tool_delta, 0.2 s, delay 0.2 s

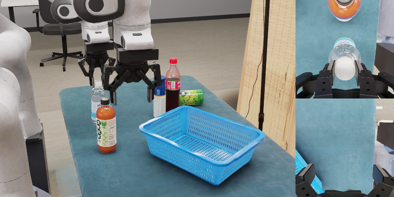R -41 382 902, -2 100 1, -97 -1 -24, 85. L -179 464 1275, 0 100 -1, -95 0 -32, 28. Camera 684, 0 38 92, 100 0 0

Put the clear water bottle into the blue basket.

L535459442500500497472
